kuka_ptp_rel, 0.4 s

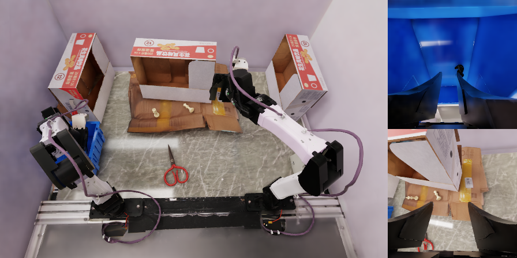R joints 31 82 71 -19 17 23, 383 -117 259, 87 17 -45, 9 -98 -20, 83. L joints 36 93 58 -46 9 38, 235 469 53, 23 -2 -97, -6 -100 1, 35. Camera -191 45 943, 50 -6 -86, -5 -100 4

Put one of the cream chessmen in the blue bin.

L: PTP_REL {A1 -0.03, A2 -3.18, A3 12.10, A4 -15.32, A5 0.07, A6 -0.12}
L: GRIP(35.1)
